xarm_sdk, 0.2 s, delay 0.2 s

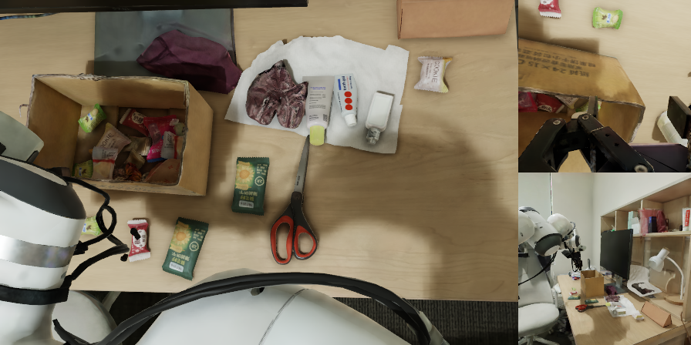R 637 526 188, 21 18 -96, -5 98 18, 69. Camera 469 132 868, 19 12 -97, -14 -98 -15
arm.set_servo_cartesian([636.9, 525.9, 187.9, 169.5, 12.5, -179.6])
arm.set_gripper_position(666)

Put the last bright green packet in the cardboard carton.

arm.set_servo_cartesian([599.7, 529.4, 138.1, 175.0, 8.0, -181.6])
arm.set_gripper_position(669)
